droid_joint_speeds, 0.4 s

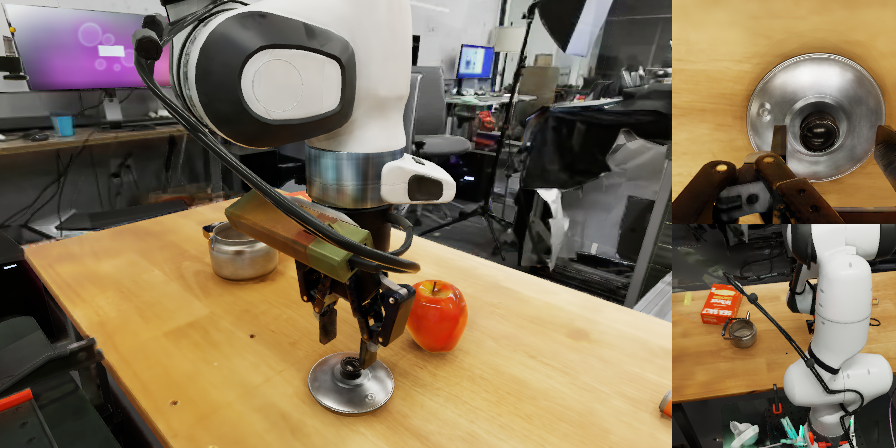R joints 0 13 -10 -152 10 165 -21, 412 -83 55, -1 0 -100, -3 100 0, 50. Camera 140 -332 338, 66 66 -36, 71 -71 2

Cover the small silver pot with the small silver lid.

[-0.01, 0.00, 0.01, 0.00, 0.00, 0.01, 0.00, 0.39]
